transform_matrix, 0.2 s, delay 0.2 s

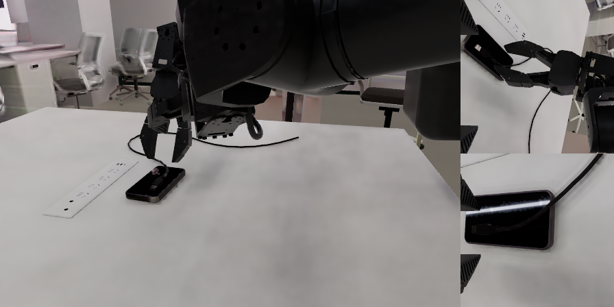R 531 99 74, 7 39 -92, -100 4 -6, 51. L 414 223 190, 40 -75 -53, -89 -46 -1, 99. Camera 242 768 362, 19 -91 -37, -98 -21 0
right matrix: -0.014 -0.998 0.067 0.531 -0.920 0.039 0.389 0.099 -0.391 -0.057 -0.919 0.074; gripper: 0.051
left matrix: 0.239 -0.887 0.395 0.414 -0.468 -0.461 -0.754 0.223 0.851 -0.005 -0.526 0.190; gripper: 0.099

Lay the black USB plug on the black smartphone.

right matrix: -0.008 -0.997 0.077 0.521 -0.962 0.029 0.272 0.063 -0.273 -0.072 -0.959 0.121; gripper: 0.068
left matrix: 0.239 -0.887 0.396 0.414 -0.469 -0.462 -0.753 0.223 0.850 -0.005 -0.526 0.190; gripper: 0.100
